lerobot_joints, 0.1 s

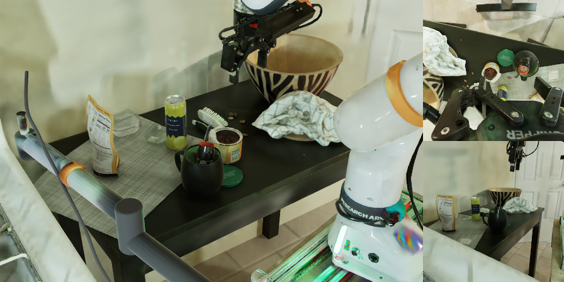R joints 1 -45 4 -158 -3 119 3, 336 12 307, 9 -9 -99, -3 100 -9, 88. Camera -423 842 855, 61 -58 -54, -69 -73 0
{"j1.pos": 1.2, "j2.pos": -44.7, "j3.pos": 4.2, "j4.pos": -158.1, "j5.pos": -2.9, "j6.pos": 119.2, "j7.pos": 3.1, "grip.pos": 100}

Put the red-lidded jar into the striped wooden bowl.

{"j1.pos": -1.4, "j2.pos": -38.4, "j3.pos": 8.4, "j4.pos": -157.8, "j5.pos": 1.4, "j6.pos": 124.5, "j7.pos": 17.9, "grip.pos": 92}
